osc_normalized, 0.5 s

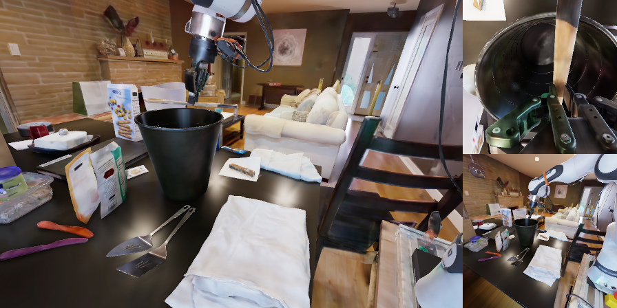R 679 -19 328, 21 11 -97, -38 92 2, 17. Camera 220 417 431, 53 -75 -41, -81 -59 4

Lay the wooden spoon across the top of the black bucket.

[0.040, 0.038, -0.101, 0.000, 0.000, 0.000, 0.99]
